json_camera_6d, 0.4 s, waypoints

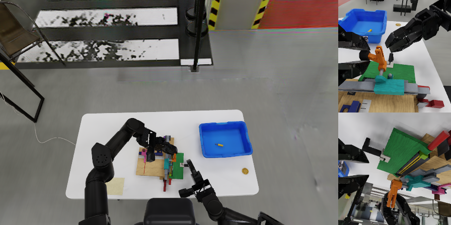R 124 311 1262, -27 -48 84, -31 -78 -54, 27. L 33 240 1258, 72 45 53, -69 41 59, 24. Camera 1339, -2 -49 -87
{"right": {"position": [0.124, 0.311, 1.262], "rotation": [-0.914, 0.401, -0.062, -0.306, -0.782, -0.543], "gripper": 0.027}, "left": {"position": [0.033, 0.240, 1.258], "rotation": [-0.048, 0.794, -0.606, -0.694, 0.410, 0.592], "gripper": 0.024}}

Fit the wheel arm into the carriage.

{"right": {"position": [0.124, 0.311, 1.262], "rotation": [-0.914, 0.400, -0.062, -0.306, -0.782, -0.543], "gripper": 0.027}, "left": {"position": [0.024, 0.240, 1.259], "rotation": [-0.050, 0.793, -0.607, -0.694, 0.409, 0.592], "gripper": 0.000}}
